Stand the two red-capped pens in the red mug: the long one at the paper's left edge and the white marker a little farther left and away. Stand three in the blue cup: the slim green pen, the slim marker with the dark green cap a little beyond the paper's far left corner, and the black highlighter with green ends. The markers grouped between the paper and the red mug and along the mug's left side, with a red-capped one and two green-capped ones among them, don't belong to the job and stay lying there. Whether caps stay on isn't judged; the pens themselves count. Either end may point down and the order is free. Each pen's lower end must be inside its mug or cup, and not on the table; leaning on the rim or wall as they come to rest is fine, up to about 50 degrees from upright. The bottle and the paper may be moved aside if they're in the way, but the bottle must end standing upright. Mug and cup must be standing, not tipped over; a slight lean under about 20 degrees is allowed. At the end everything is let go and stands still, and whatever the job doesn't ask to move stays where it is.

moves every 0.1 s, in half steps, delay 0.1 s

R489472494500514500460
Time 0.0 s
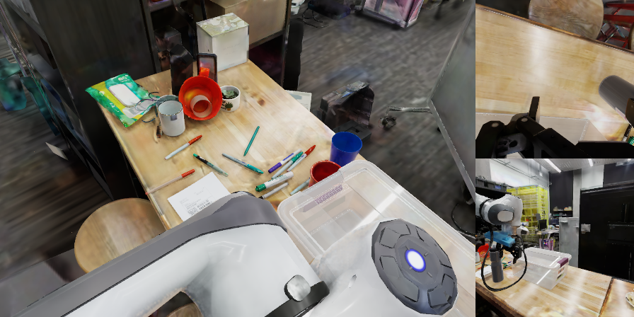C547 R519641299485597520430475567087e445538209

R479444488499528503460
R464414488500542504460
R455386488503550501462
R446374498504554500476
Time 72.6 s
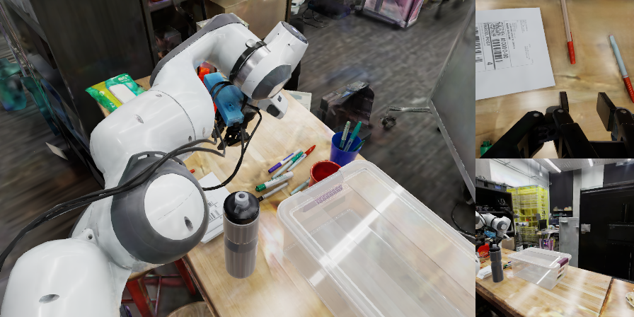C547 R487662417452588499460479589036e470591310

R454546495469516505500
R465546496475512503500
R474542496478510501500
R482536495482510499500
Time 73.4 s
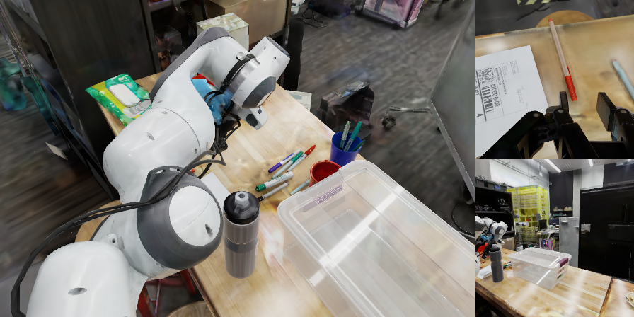C547 R473669416444582489470492595036e473600312

R497528493486506493500
R497528493487506495500
R502524495489506494500
R504520494489504494500
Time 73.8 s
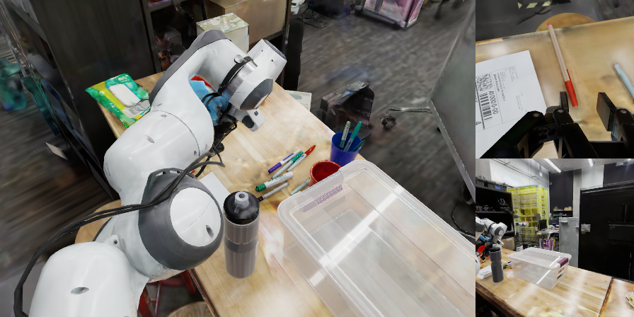C547 R471671416443581487471495596036e473602312

R506518495489504494500
R506516495490504493500
R509518496490504493500
R511518495490504493500
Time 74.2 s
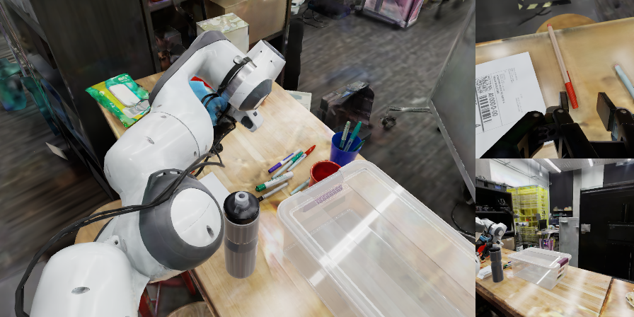C547 R470671416443581487471495596036e473602312

R509514496492502493500
R503506501496500495500
R494494505
R486486508
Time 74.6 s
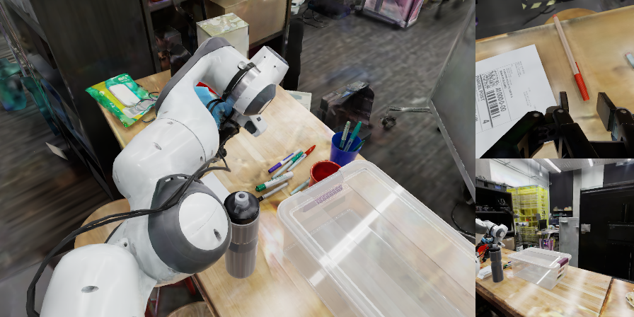C547 R473675414444581484474501597036e476605312

R488486508
R494490505
R501496502
hold
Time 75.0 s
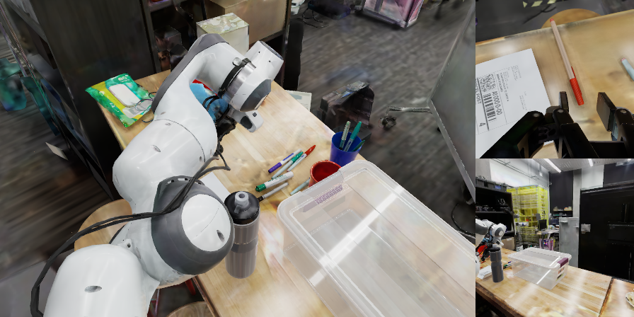C547 R471673415445582484473500596036e477606312

hold
hold
hold
hold
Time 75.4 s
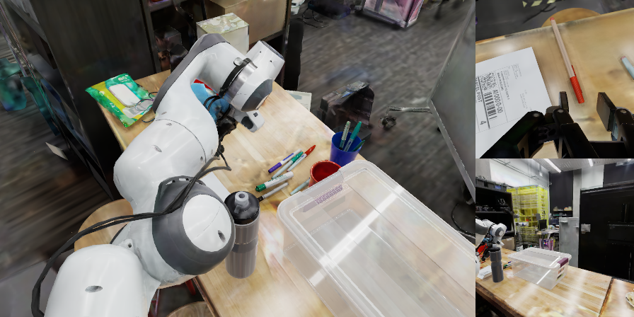C547 R472673415445582484473500596036e477606312

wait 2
R480514496
R464528494
R450546492
R445558495
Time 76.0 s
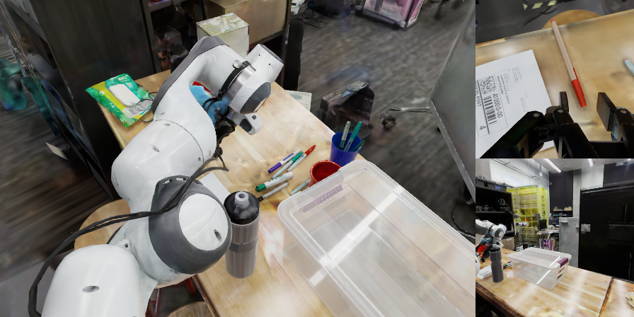C547 R470675414444581483474502596036e475606312

R454560497
R466560498
R482550499
R492544502
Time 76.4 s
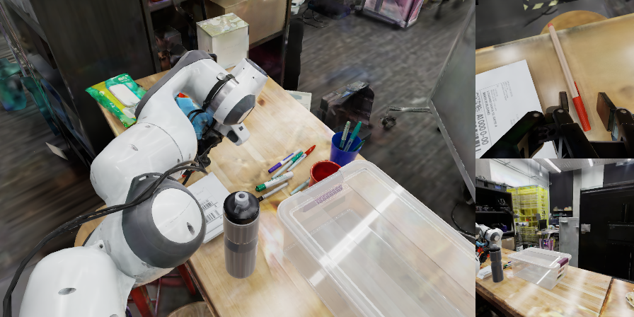C547 R463683413445581483474503596036e467606313

R497536503506498499500
R498528505506498499500
R496522506506498499500
R496518506506498499500
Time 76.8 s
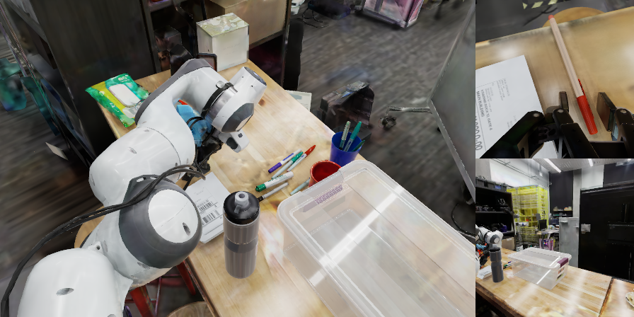C547 R463688413445581483474503597036e466607313

R496518506506498499500
R496518506506496499500
R494516507506496499500
R494516507506496499500
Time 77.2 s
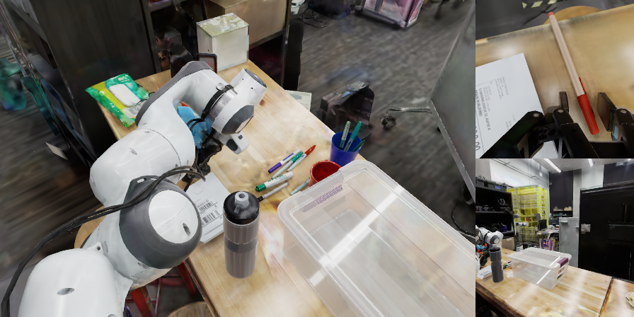C547 R463690413444581483474502597036e466608313

R494512507506498499500
R496512506
R496512506506498499464
R496512506504498500464
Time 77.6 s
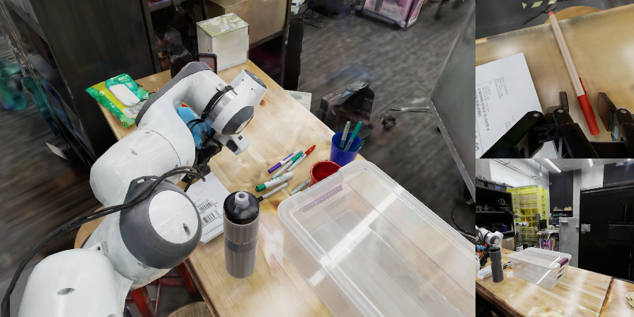C547 R463690413444581483474502597035e466608313

R495512504504498498466
R497512497501498497481
R498512496499498498490
R498512496499498498490
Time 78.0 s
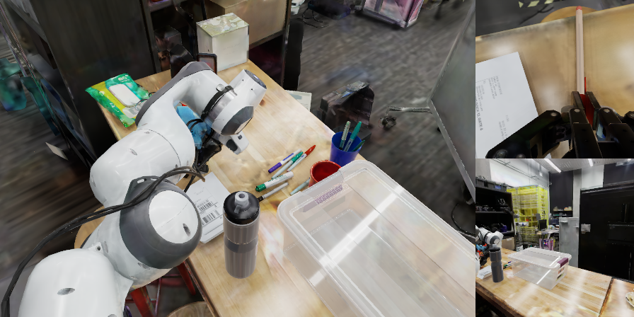C547 R462690414444581485474500597010e466608313

R498512496499498498490
R498512496
R498512496
R498512496
R498512496
R501490497
R503468497
R505442498
R510416498
R513402499
R516398493
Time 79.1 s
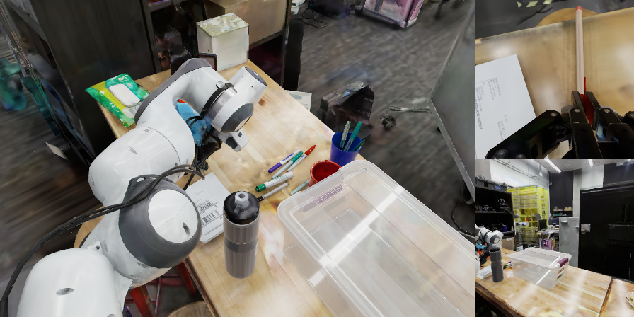C547 R462686415444581486473498596010e466607313

R515420489494498496490
R514446487494500496490
R513466485494502496490
R513476485491502495490
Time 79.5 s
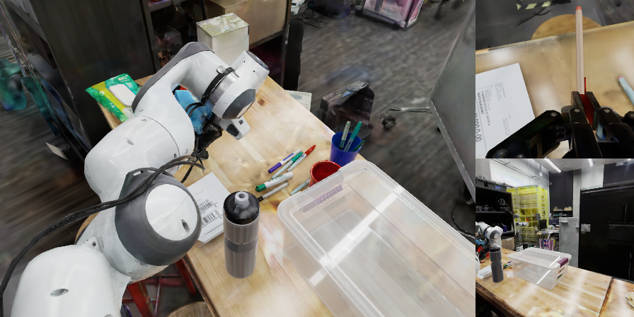C547 R462678416443581487472496596010e466603313

R513478485491502495490e502492499
R511476486491502495490
R508478490494502496490
R503482497
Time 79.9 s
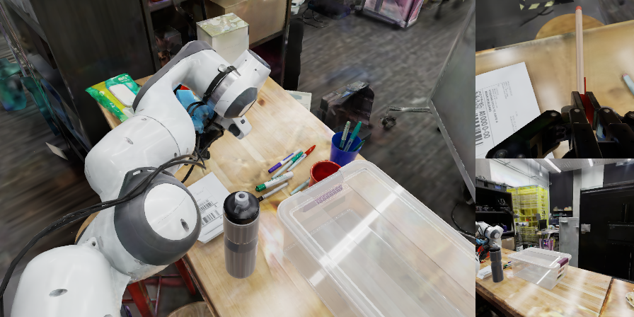C547 R464677414444582485473499596010e466602313

R497488499
R497496499
hold
hold
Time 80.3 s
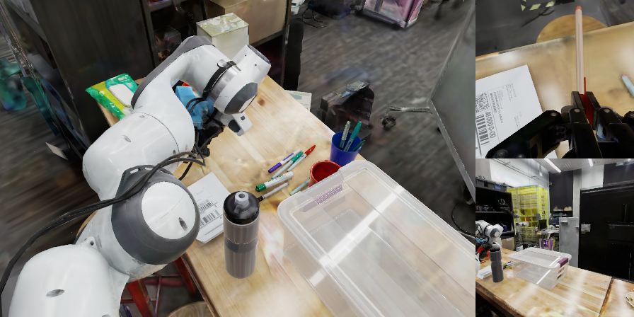C547 R464674414445582485473500596010e466601312

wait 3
R517476499504498489490
R534448498505496478490
R557416496510494465490
R572394494514494458490
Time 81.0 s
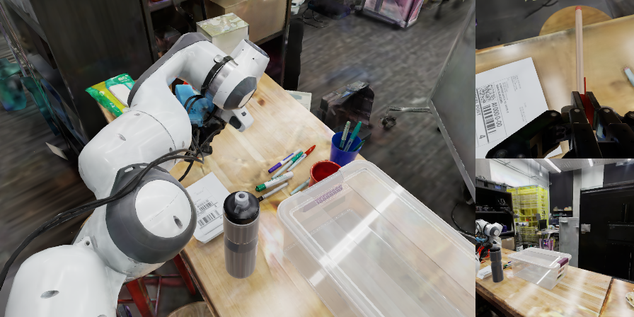C547 R468672414452586484472502596010e465599312

R588390491516492458490
R598398488518492457490
R611418487518490457490
R619432487517490455490
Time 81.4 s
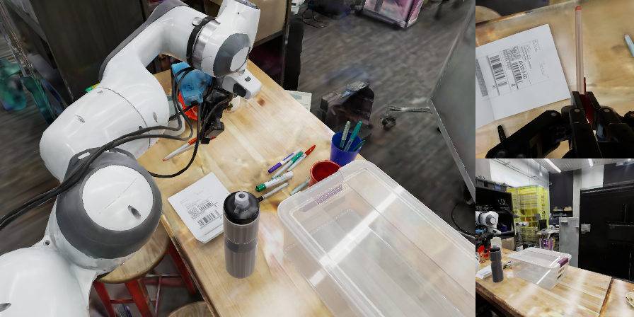C547 R481654413475596488471505596010e458590309

R612452486514490458490
R602464487512490464490
R593472486509488467490
R591476487509488467490
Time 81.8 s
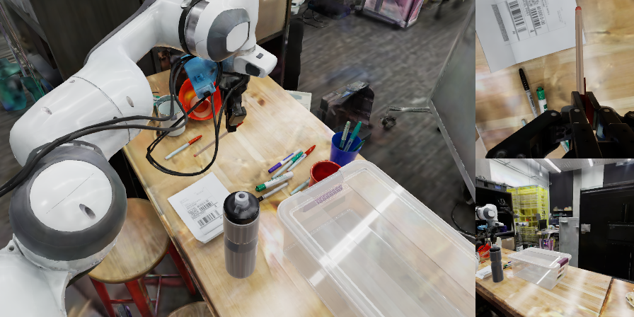C547 R498644412498600493469506595010e453585307

R593476488509488467490
R593478488509488467490
R597484486507490466490
R602488487506490464490
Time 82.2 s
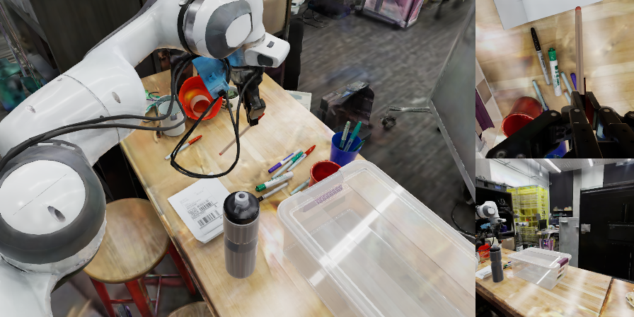C547 R511638411514599498468507594010e449583306

R603492486505490463490
R606496487503488459490
R608498486502488457490
R607500484502490457490
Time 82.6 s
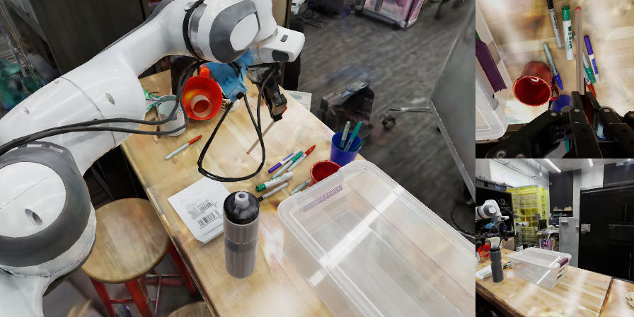C547 R525633410529596502467508594010e446584305

R609502483501490458490
R613504482500490456490
R612504480500492456490
R612514480500492456490
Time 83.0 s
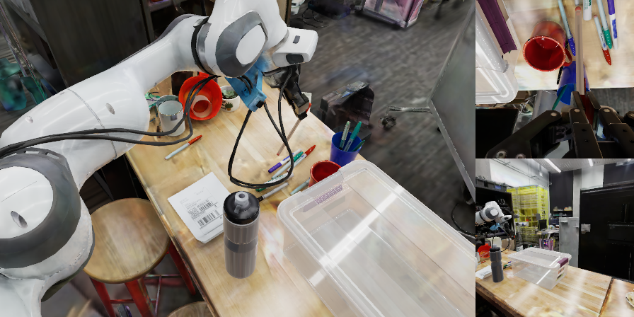C547 R540632409545589506466511593010e444588306

R611520478500492456490
R608526477498492457490
R589550477498494466490
R570572479495496476490
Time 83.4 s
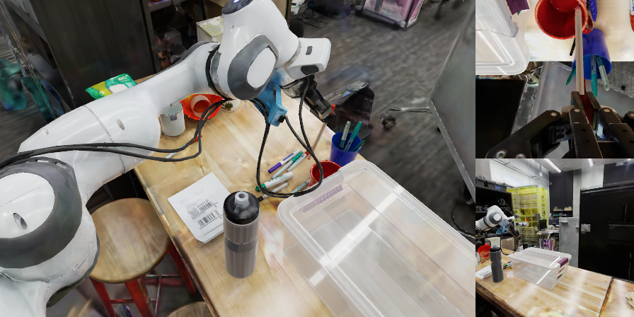C547 R554633408560580509466515593010e443594307

R551576486497496484490
R536586492498496490490
R528586494498496492490
R523580496499496494490
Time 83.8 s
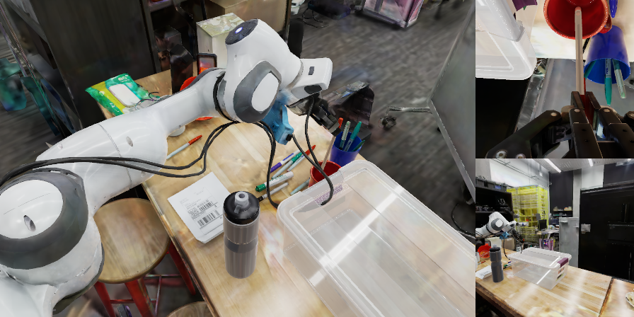C547 R559643406565576507467519593010e442600309

R522572494502496495490e497532503
R522562494502498495490e499524503
R521554493
R519544489
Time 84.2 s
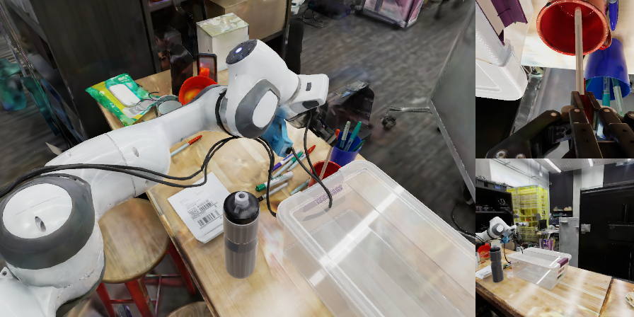C547 R559651407565576508466520592010e442603309

R519534489
R517532490
R518532492502500495490
R520536491502500495490e501508502
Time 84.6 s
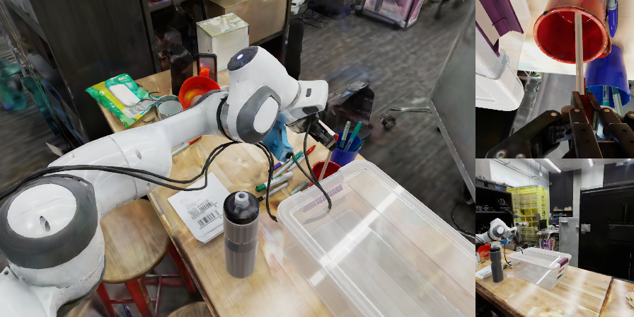C547 R559654407564576508465520592010e442604309

R520538491502502495490e501508502
R519534489502502495490
R517524488
R517516488
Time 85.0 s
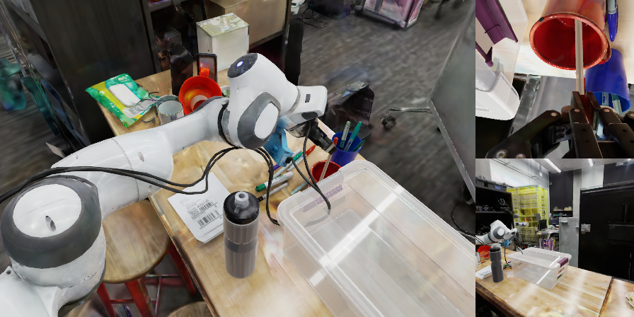C547 R560658407565576509465519592010e443605309

R516512486
R514512487
R514512487
R512512488
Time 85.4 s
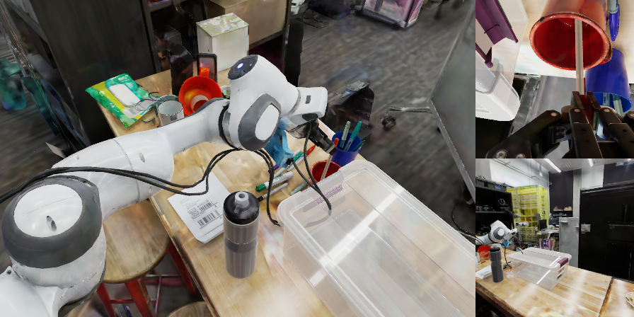C547 R561658407565575509465519592010e443605309

R507510492
R503504497
hold
hold
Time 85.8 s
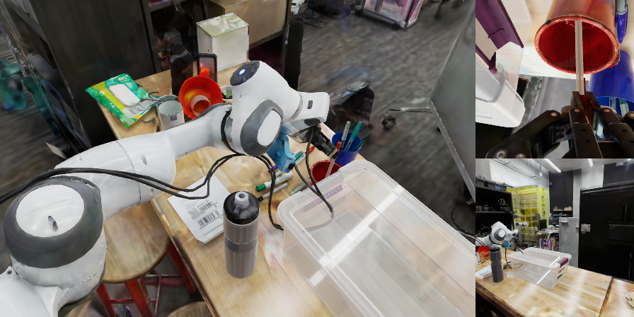C547 R562660405566574509466519592010e443605309

hold
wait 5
R498498501500500500520
R498498501500500500520
R500498500500500500520
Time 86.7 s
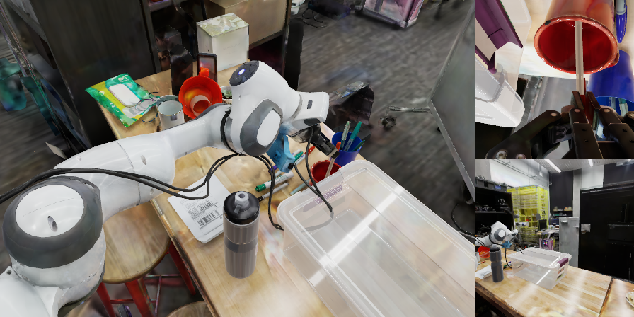C547 R562660405566574509466519592015e442605309

R500498500500500500509
hold
hold
hold
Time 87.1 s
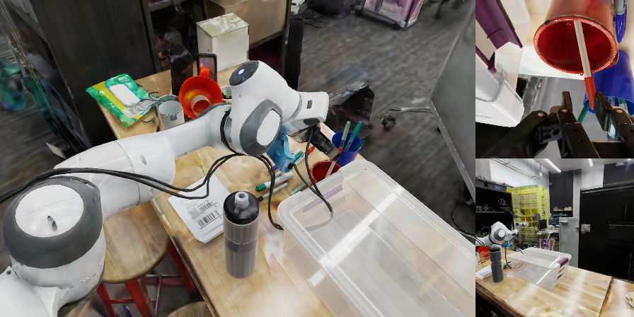C547 R562660405566574509466519592030e442605309

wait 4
R490474498
R479448498
R463442497489488501500
R447448495480478505500
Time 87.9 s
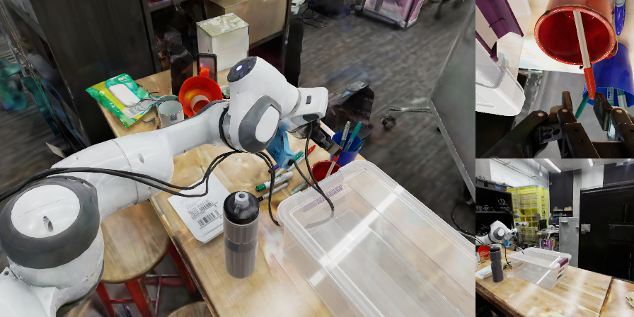C547 R561655406568573510466520592029e441604309

R436468494470466507500
R431484494464460508500
R431494494462456509500
R432504496461454507500
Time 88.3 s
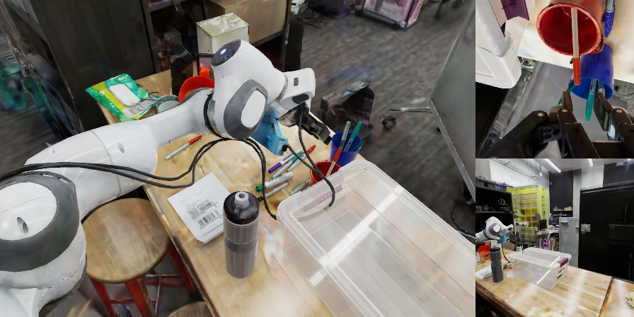C547 R553648408567574511453530583029e437599307

R433510498461452507500
R431514499464452508500
R429514499464452508500
R429512499464452508500
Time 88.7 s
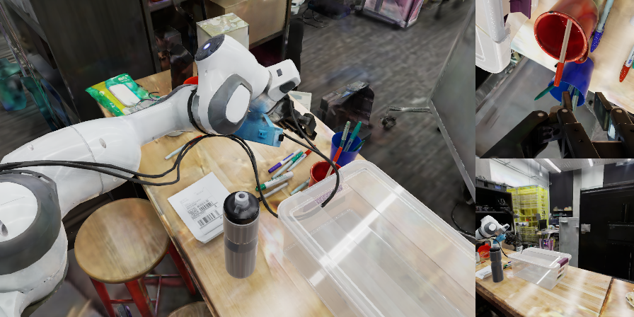C547 R543648409564576512437544564029e433596304

R428512502464450508500
R428512502464450508500
R428514502464450508500
R428514502466448507500
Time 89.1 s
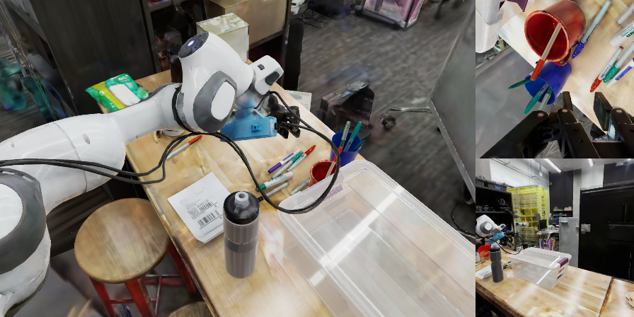C547 R535648411562577513426552543029e431593302

R428514502466448507500
R427514505466448507500
R427512505468448506500
R428512506468448506500
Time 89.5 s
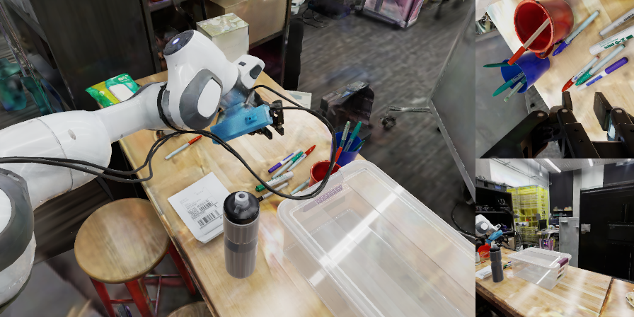C547 R524650413559580515419557512029e428589300

R428512506469448505500
R428512506469446503500
R428512506469446503500
R426512507470446503500
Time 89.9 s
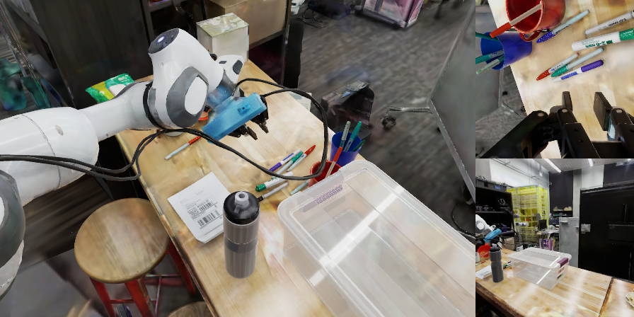C547 R515651415556582516420558483029e427586298

R427512509471446504500
R428512511471446504500
R429510513473444504500
R430510515472444502500
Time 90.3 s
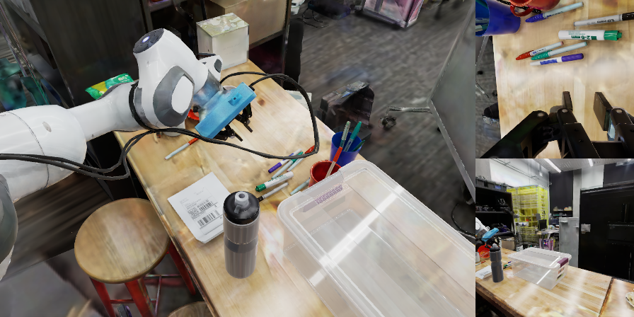C547 R506652416553583517427555460029e426583296

R429508517474444501500
R428508520476442500500
R427506523476442500500
R425506523476442500500
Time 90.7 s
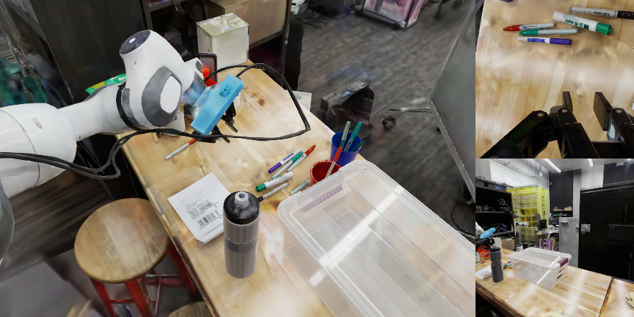C547 R496655418549585519443548433029e425580294

R426504525476442500500
R427504527478442501500
R428504526478442501500
R428504526480442500500
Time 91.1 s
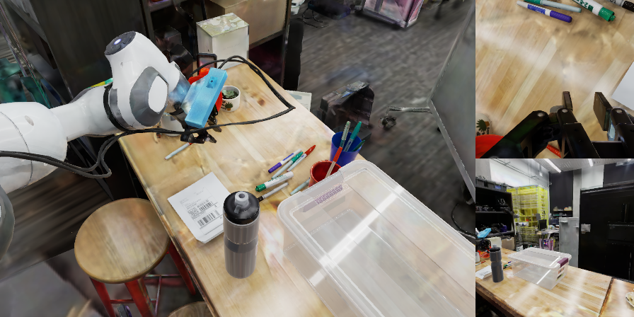C547 R486657420546586520464539415029e425579293

R429504528479442498500
R429504528479442498500
R430506530479442498500
R431506532481440498500
